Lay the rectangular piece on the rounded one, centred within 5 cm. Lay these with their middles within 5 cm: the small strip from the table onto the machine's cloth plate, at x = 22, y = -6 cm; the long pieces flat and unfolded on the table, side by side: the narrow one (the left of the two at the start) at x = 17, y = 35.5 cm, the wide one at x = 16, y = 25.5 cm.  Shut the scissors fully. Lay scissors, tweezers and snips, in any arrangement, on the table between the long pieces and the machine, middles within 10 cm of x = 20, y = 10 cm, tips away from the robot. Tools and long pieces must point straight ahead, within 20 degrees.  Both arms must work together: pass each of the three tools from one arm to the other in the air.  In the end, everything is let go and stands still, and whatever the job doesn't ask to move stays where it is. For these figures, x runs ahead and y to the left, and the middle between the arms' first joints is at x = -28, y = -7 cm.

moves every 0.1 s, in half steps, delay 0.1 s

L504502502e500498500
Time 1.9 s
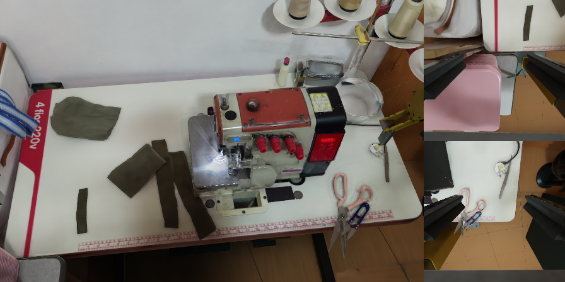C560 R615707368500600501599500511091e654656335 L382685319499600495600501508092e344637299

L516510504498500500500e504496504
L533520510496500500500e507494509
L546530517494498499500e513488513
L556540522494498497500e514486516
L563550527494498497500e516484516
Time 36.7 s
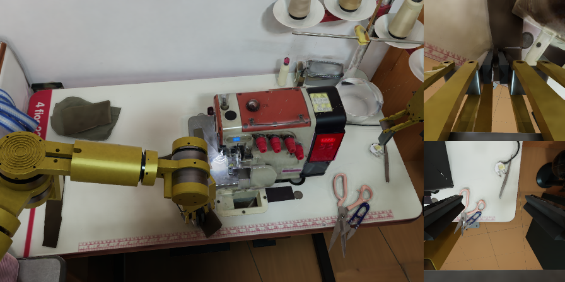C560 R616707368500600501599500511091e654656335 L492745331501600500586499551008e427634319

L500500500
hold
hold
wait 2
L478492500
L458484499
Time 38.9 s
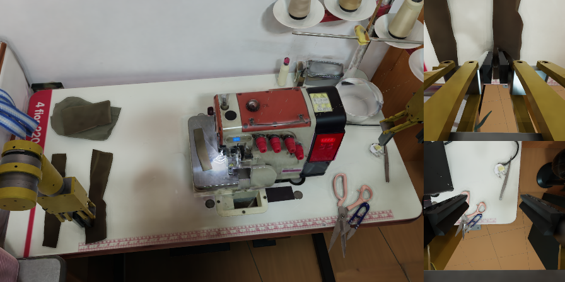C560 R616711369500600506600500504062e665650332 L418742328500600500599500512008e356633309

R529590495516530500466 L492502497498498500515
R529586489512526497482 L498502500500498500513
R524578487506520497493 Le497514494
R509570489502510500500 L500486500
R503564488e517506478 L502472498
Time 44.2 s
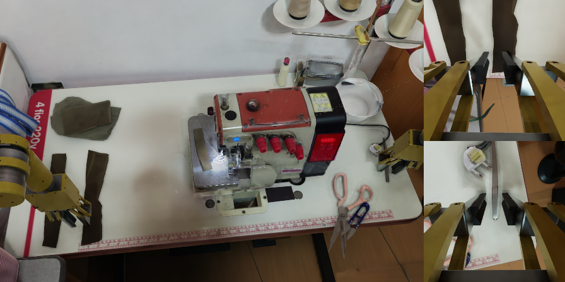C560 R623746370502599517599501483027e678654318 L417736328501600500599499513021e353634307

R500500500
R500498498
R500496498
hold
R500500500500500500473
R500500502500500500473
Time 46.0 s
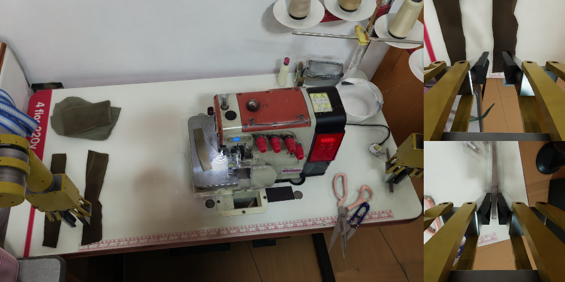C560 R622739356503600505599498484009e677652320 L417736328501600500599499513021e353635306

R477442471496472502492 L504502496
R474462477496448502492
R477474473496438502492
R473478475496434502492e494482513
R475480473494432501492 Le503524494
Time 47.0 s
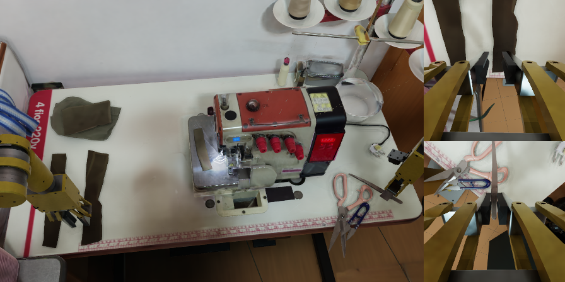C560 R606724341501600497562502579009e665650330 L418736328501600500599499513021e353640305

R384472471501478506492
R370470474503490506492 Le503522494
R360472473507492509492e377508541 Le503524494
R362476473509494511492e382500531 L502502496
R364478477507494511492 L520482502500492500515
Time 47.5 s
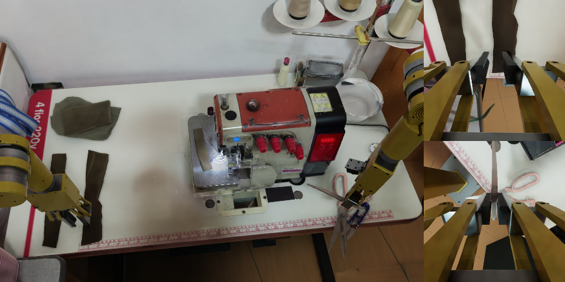C560 R575718334495600500554502584009e638654339 L417737328501600500599499513021e355642306

R362484477505494509492 L538466506500482500515
R362492477505494507492 L565446511502474500510
R362494477505494507492 L581432515502466500500e579490549
R362496477503494506492 L591424516502466500500e587484550
R362498477503494508492 L595426513500466498500
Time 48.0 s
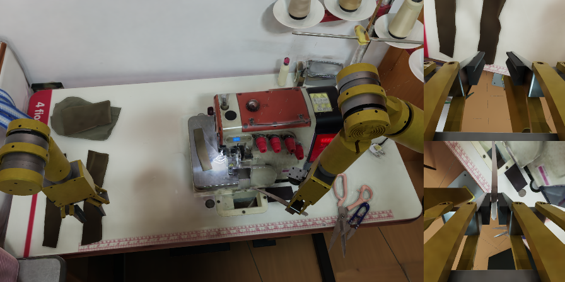C560 R540716330489599505552502586007e608654339 L432723329500600500591501540036e368637314

R363498481505494507494 L597428515500464498500
R365498485505496507500 L597430515500462498500
R364498489504496504500 L601446513500462498500
R500500500500500500500 L500500500500500500500
R500500500500500500500 L500500500500500500500
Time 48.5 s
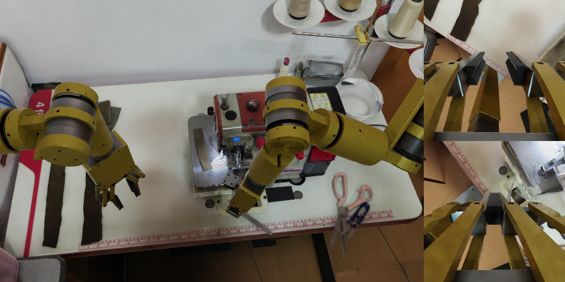C560 R515715327484598508549501587000e587652333 L450711333501600501579499561036e387629322

R478508514 L514494502498484500500
R479498494 L520492500
L502498496
hold
hold
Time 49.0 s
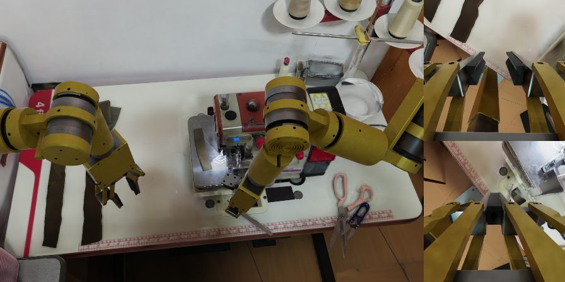C560 R512716328484598508550501587000e586652333 L451710334500600500574500567036e387629322

hold
hold
hold
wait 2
R518514500500504500526
R536528502500510500526
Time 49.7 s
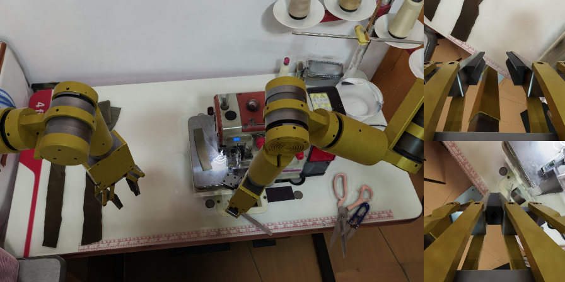C560 R513717328484598508550501586005e589653333 L451710333500600500575500567036e387630322

R556542502500514498522
R566550503498516498505
R566556503498518498500
R562558503500518498500
R542558501500510500500
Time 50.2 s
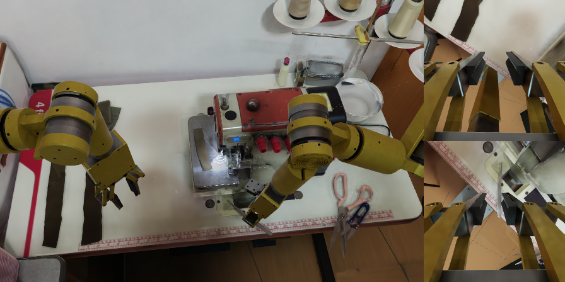C560 R527729329486598511563500578026e599662333 L451710333500600500575500567036e387630322

R526558499
R514550500
R506544499
R502524498
R502506496
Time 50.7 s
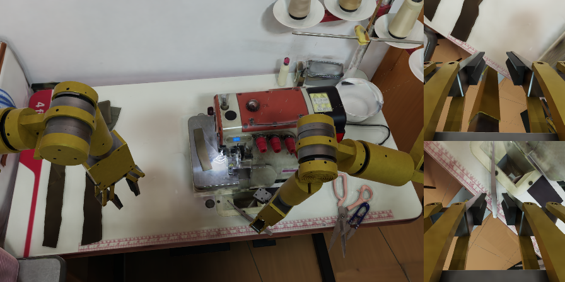C560 R530740329486598511564501577026e606668331 L451710333500600500575500567036e387630322

hold
hold
R500502500500496500500
R502504500
R502506500500496498500
R502506500498494498500
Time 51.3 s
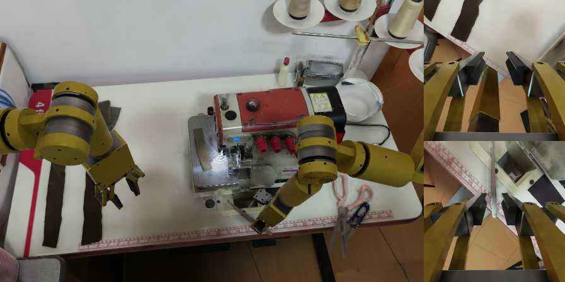C560 R531741329487599510562500578026e607668331 L451710333500600500575500567036e387630322

R500506500498494500500
R500504500
R502504500
R500504500
R500506500
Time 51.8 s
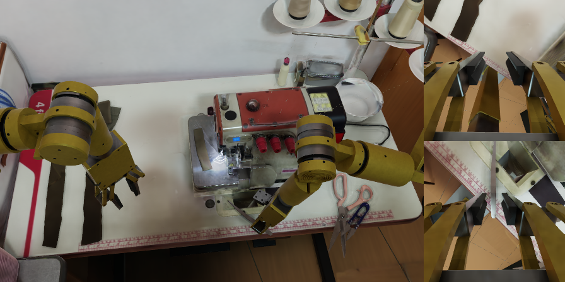C560 R531742329486599509560501580026e607668331 L451710333500600500575500567036e387630322

R500506500
R500506498
R500504500
R500504500
R500506500
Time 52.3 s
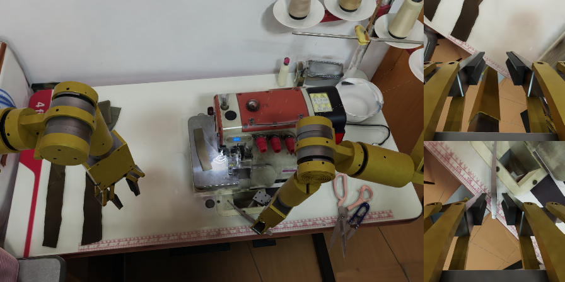C560 R531743329486599509560501580026e607669331 L451710333500600500575500567036e387630322

R500506498
R500504498
R500504500
R500506500
R500506500
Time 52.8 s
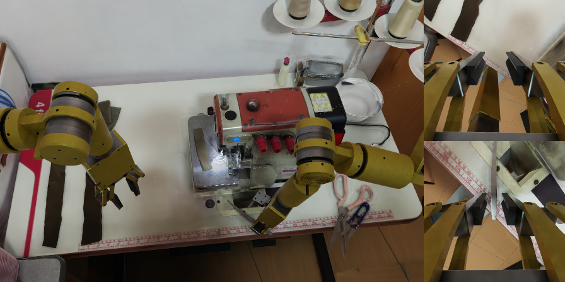C560 R531744329486599509560501580026e608669331 L451710333500600500575500567036e387630322

R500504500
R500504498
R500506498
R500506500
R500506500
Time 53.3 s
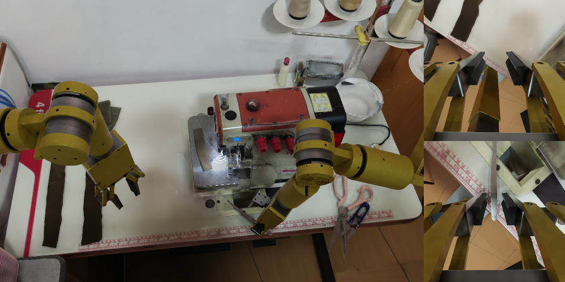C560 R531745329486599509560501580026e608669330 L451710333500600500575500567036e387630322

R500506500
R502504500
R500500500
hold
R500498500
R502496498
R500498500
R500500500500500500474
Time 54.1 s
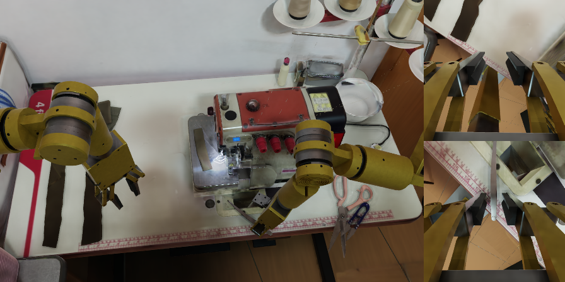C560 R531745329486599509560501580026e608670330 L451710333500600500575500567036e387630322

R500500500500500500474
R498500498500500500485
R500500498500500500492
R500500500500500500492
R500500500500500500492
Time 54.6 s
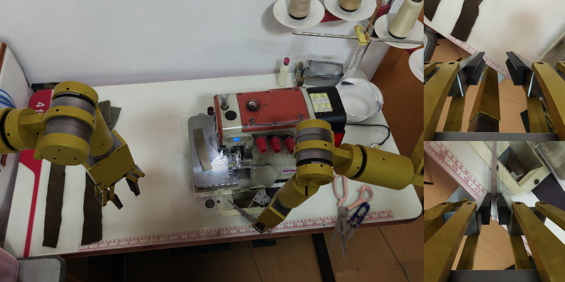C560 R531745329486599510561501580010e607668331 L451710333500600500575500567036e387630322

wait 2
R501478494500496500492
R501454488500492500492
R487438489500490500492
R473428489500488498492
R443424492500488498492
R418426493500490500492
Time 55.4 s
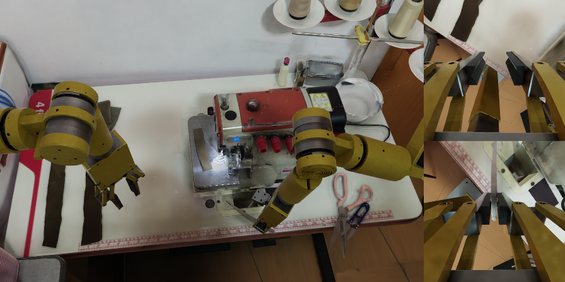C560 R527731326488599507553500585009e598662332 L451710333500600500575500567036e388630322

R404432493500490500492 L520500502500492498500
R400438497498490500492 L538498506498484498500
R397454501502494504492 L558498506496476496500
R397468505503498508492 L572496508496472496500
R405482508503498506492 L570496508496474496500
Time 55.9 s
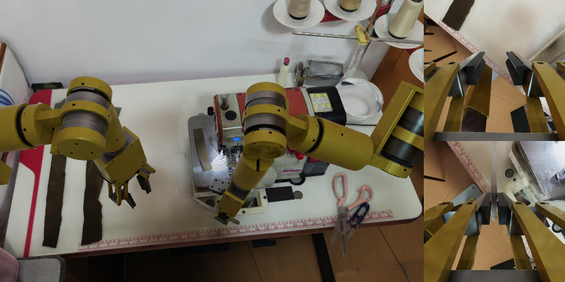C560 R502718326486599507548501588010e578649329 L462710334503600498562500578036e394629323

R404490510503500506492 L572494508496472496500
R429494504 L554496504498480496500
R452494501502500504492 L538498502498488498500
R476496501 L518500502498494500500
R494498499 L506500501
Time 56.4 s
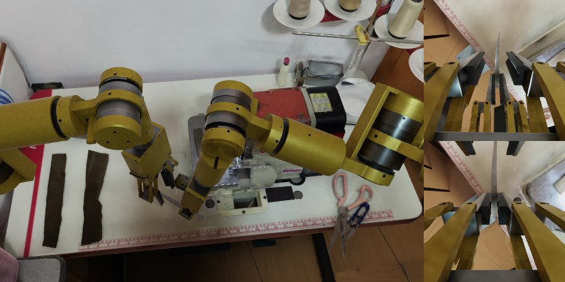C560 R486717328481598509548501588009e568644323 L474709336506600496549500587036e404628323

hold
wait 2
L504514498
L509528495
L507534495
L502534496
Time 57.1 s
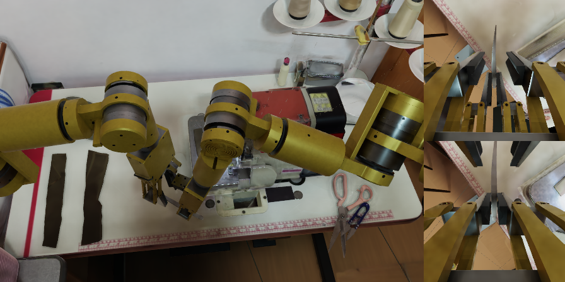C560 R486717328481598509548501588009e568644323 L475713336506600497548500588036e405630323

L500530496
L500528498
L500516498500500500465
L500504498500500500465
L500500500500500500477
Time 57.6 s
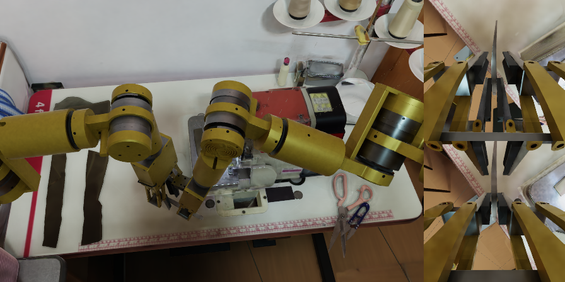C560 R486717329482598510548500588009e568644323 L476718335506600497548500588009e405633323

L500500500500500500493
L500500500500500500493
L500500500500500500493
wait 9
R500500500500500500518
R500500500500500500518
R500500500500500500515
hold
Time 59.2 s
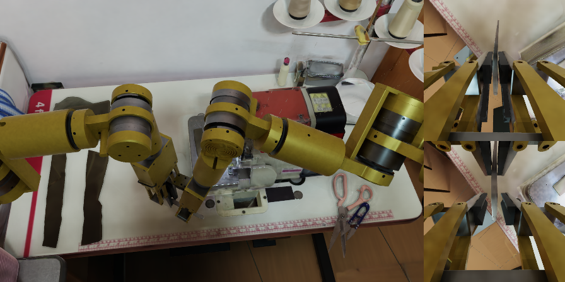C560 R486717329482598509548500588025e568644323 L476718335506600496548500587009e405633323

hold
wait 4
R513480493 L496508514500512500493
R525462489 L495516526500524500493
R559470494500486496475 L492524539500536500493
R591488498501470492475 L491530549500548500493
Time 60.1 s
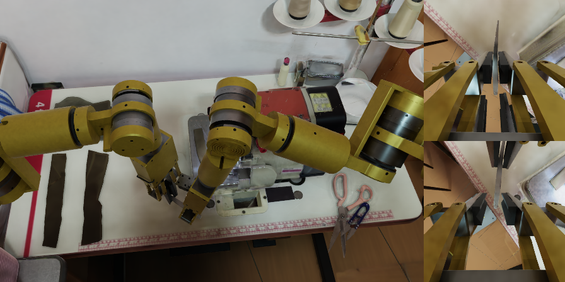C560 R492711326482598508543501590014e573644327 L475721340506600496564499576009e407633323

R614502507503464490487 L490532553500550500493
R626508508503462490500 L490532555500550500493
R632510510501462490500 L488534553500550500493
R631512512501462488500 L490534553500550500493
R631512518501462488500 L493532546500548502493
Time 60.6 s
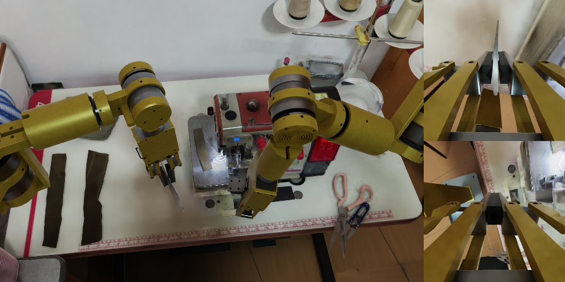C560 R523712326489599504507497600000e593647337 L471729355504600494594499535009e414635321

R629512520501462490500 L496530540500546502493
R630512522499462492500 L499528530500530500493
R631512520499462492500 L500528522500514500493
R632514523499464492500 L498532516500506500493
R632516523497464490500 L501538512
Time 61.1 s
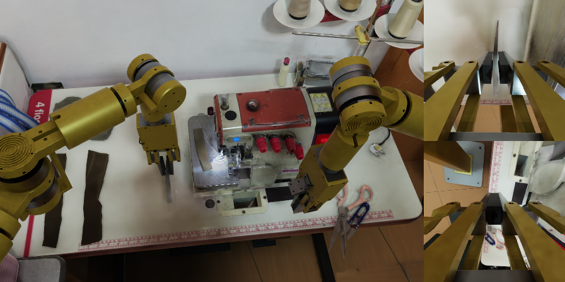C560 R556715330496600500468498595000e620647343 L470737363501600494599499511009e425636318

R632522525495462489500 L501538508
R628528524495462491500 L502534504
R628536522495464493500 L502520500500500500516
R628540522495464493500 L502506496500500500516
R612542520495466491500 L500500498500500500514e508494497
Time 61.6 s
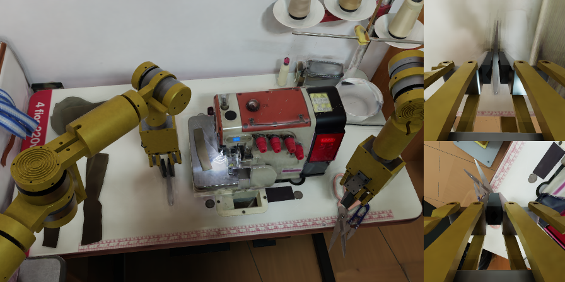C560 R588722336503600496433505574000e647646340 L470744365501600494599499511021e432639316

R597544517495468491500 Le512492497
R563550509496484496500 L500486502e504484502
R540556502 L498470502e493476509
R518552498 L500458504e485470512
R508546497 L498452504e487468511
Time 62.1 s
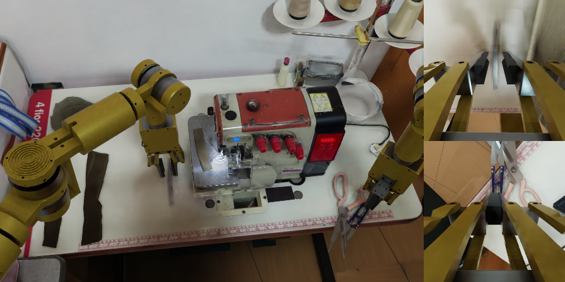C560 R602735338506600495424508564000e661646334 L471739364502600493599499511023e429637317

R502526496 L498460504
R503508494 L500472502
Re502488502 L500486500
Re502488504 L500494502
R502498504
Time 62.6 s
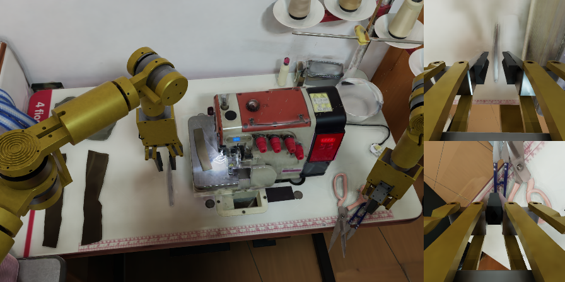C560 R602739338507600494424509564000e662647333 L470733365501600494599499511023e427633319

hold
hold
hold
R500502500
R500504498
R500504498
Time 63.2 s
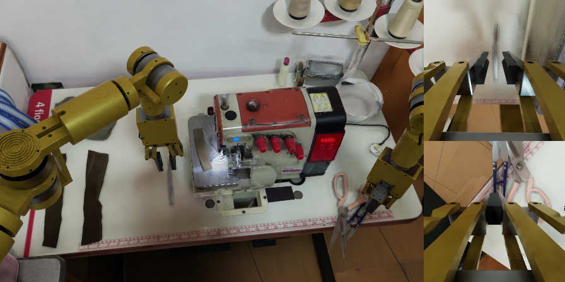C560 R602739338507600494424509564000e662647333 L470733365502600493599499511023e427633319

R500504498
R498506498
R500506498
R500504498
R500504498
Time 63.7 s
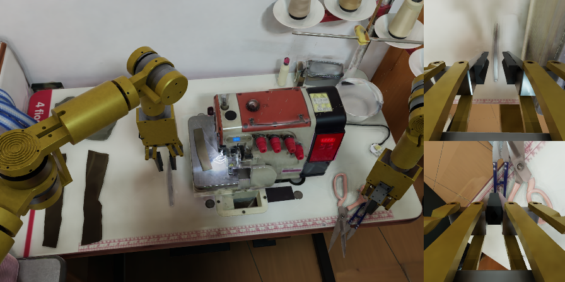C560 R602740337507600494424509564000e662647333 L470733365502600493599499511023e427633319

R500506498e502488502
R500506498e504486502
R500502500
R498504500
R500506500500502500500
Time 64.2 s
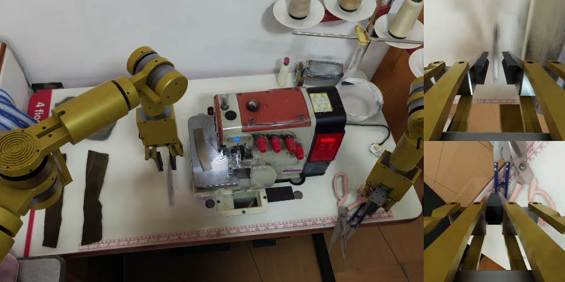C560 R602741337507600494424509564000e663646334 L470733365502600493599499511023e427633319

R500506498
R500504498
R500504498
R500504498
R500506500
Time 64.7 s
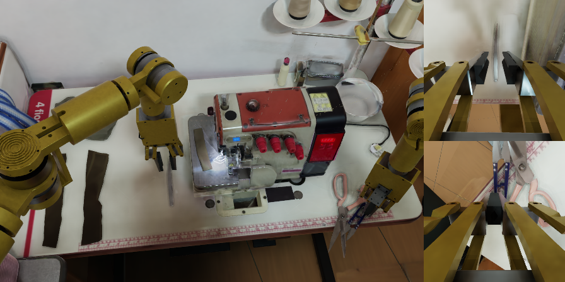C560 R602742337507600494425509565000e662646333 L470733365502600493599499511023e427633319

R500506500e504488502
R500504500e504488502
R502502502
R500504500
R500506500
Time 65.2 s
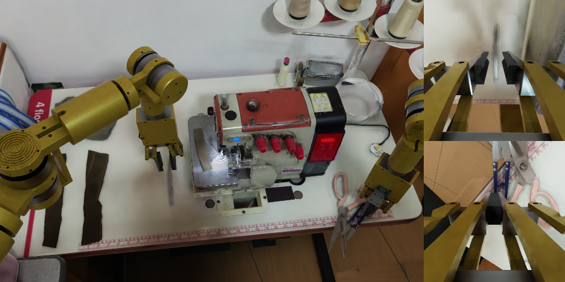C560 R602743337507600494425509565000e663645334 L470733365502600493599499511023e427633319

R500506500
R500504500
R500500500
hold
R500498500
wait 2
R502498500
R506498501
R508500501
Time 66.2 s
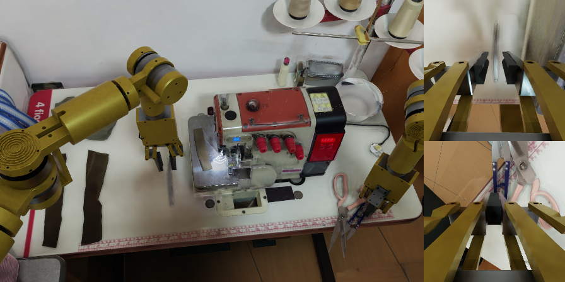C560 R603743337507600494425509565000e663645334 L470733365502600493599499511023e427633319

R508502501
R508502501
R508500501
R508500499
R506500499
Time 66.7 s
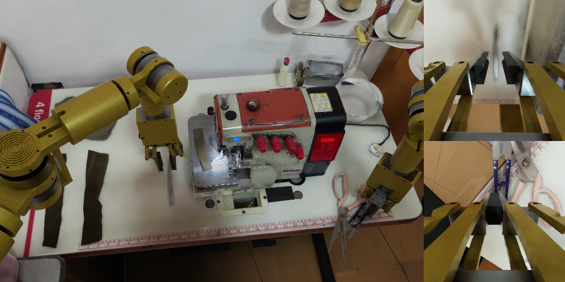C560 R604744337506600494425509565000e664644333 L470733365502600493599499511023e427633319

R506500499
R506500501e506486501
R506500501e506484503
R508498503
R506500501
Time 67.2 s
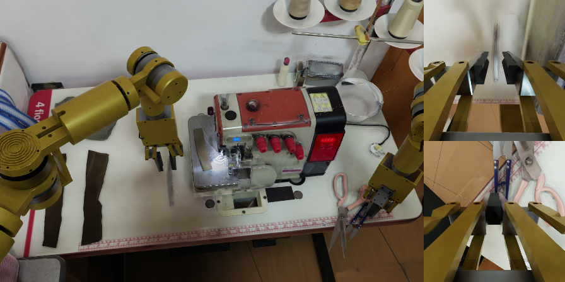C560 R605744337506600494425509565000e665642333 L470733365502600493599499511023e427633319

R504500500
R504500500
R506500499
R506500499
R506500501
